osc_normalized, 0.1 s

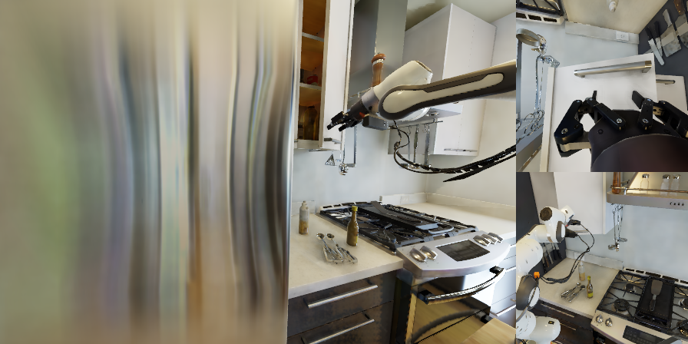R 575 86 594, 89 14 -44, -15 99 0, 81. Camera -61 706 444, 94 -34 -9, -33 -94 2

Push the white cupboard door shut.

[0.037, 0.016, -0.001, -0.003, 0.000, -0.026, -0.82]
